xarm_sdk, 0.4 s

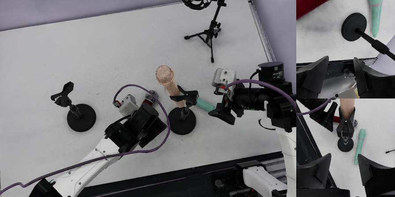R 223 -207 314, 39 70 -60, 88 -48 0, 63. L 214 -42 126, 32 -39 -87, 37 -79 49, 56. Camera 13 27 1137, 30 -6 -95, -20 -98 0
right.set_servo_cartesian([222.7, -206.7, 313.7, -179.6, -53.5, 60.8])
right.set_gripper_position(581)
left.set_servo_cartesian([214.2, -42.1, 125.9, 150.6, -6.2, 28.3])
left.set_gripper_position(517)

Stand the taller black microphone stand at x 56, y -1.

right.set_servo_cartesian([222.7, -206.7, 313.7, -179.5, -53.5, 60.6])
right.set_gripper_position(590)
left.set_servo_cartesian([221.6, -69.5, 101.3, 145.4, -38.4, 20.1])
left.set_gripper_position(510)
